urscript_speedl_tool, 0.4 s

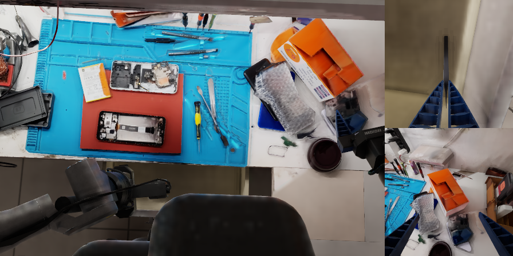R 342 894 186, -17 60 79, 98 -1 21, 101. L -155 1192 36, 19 98 5, 10 3 -99, 7. Camera 1120, 0 99 17, 100 0 0

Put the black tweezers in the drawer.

speedl(in_tool([0.000, 0.000, 0.000, 0.00, 0.00, 0.00]), a=5) # right
rq_move(0) # right
speedl(in_tool([0.010, 0.004, 0.037, -0.02, -0.11, 0.26]), a=5) # left
rq_move(255) # left
